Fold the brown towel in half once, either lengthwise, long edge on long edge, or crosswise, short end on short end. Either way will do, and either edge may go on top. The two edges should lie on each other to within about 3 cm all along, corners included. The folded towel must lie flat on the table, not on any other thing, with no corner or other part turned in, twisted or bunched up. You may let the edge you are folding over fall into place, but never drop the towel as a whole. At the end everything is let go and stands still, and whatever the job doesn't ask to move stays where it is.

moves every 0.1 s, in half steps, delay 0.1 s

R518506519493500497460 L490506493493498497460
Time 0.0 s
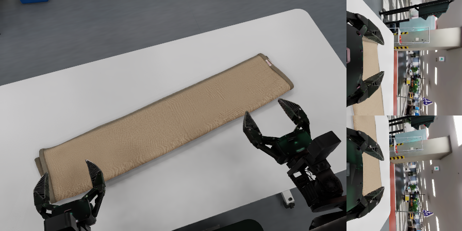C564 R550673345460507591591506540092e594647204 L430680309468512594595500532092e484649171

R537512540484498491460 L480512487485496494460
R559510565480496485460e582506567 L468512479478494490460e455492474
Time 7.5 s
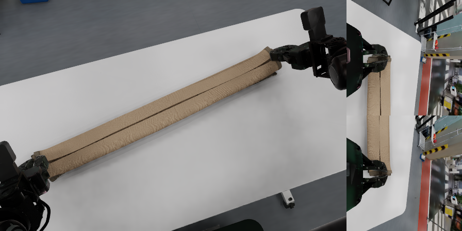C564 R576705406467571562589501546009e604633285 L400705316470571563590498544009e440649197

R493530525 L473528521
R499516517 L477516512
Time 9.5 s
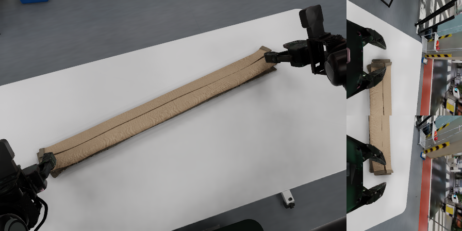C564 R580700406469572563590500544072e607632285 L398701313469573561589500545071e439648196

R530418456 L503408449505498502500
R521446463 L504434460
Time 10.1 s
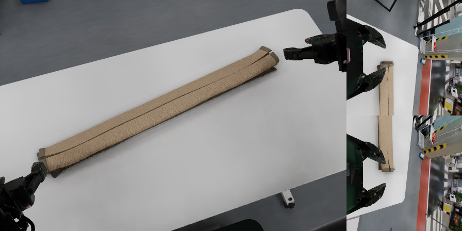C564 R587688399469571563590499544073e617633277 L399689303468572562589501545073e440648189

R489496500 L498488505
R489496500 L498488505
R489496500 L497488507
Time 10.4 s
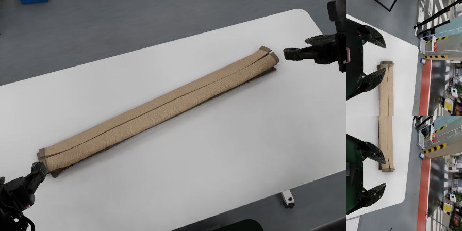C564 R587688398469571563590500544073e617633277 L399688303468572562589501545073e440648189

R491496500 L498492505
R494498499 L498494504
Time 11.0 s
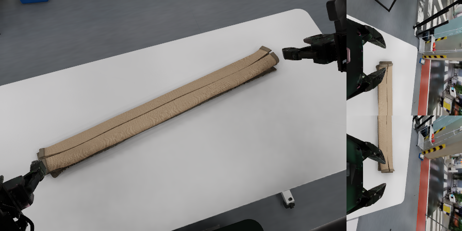C564 R586687399468570563589500545073e617633277 L399687304468571563589500545073e440648189

hold
hold
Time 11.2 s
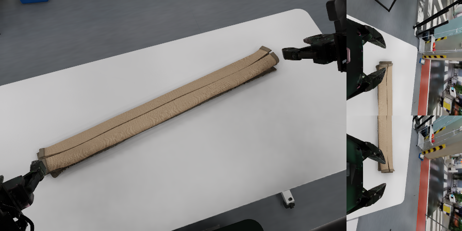C564 R586687398468570563589500545073e617633277 L399687304468571563589500545073e440648189

hold
hold
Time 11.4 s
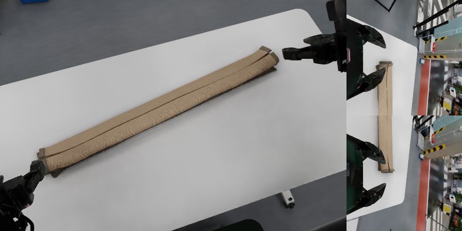C564 R586688398468570563589500545073e617633277 L399687304468571563589500545073e440648189

hold
hold
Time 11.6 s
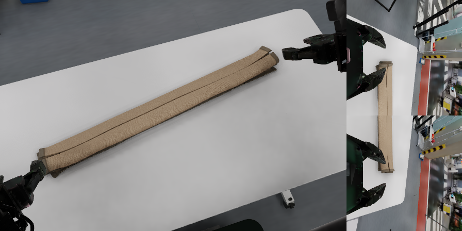C564 R586688398468570563589500545073e617633277 L399687304468571563589500545073e440648189

hold
hold
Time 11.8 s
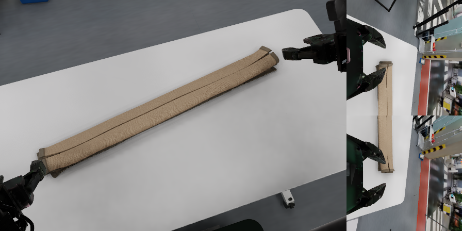C564 R586687399468570563589500545073e617633277 L399687304468571563589500545073e440648189

hold
hold
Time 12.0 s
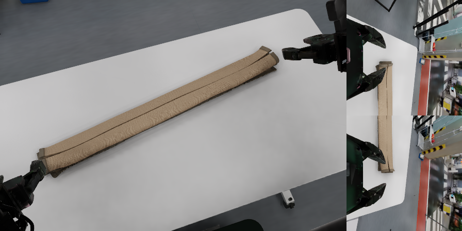C564 R586687399468570563589500545073e617633277 L399687304468571563589500545073e440648189

hold
hold
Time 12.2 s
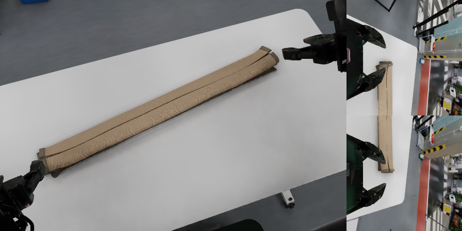C564 R586687399468570563589500545073e617633277 L399687304468571563589500545073e440648189

done
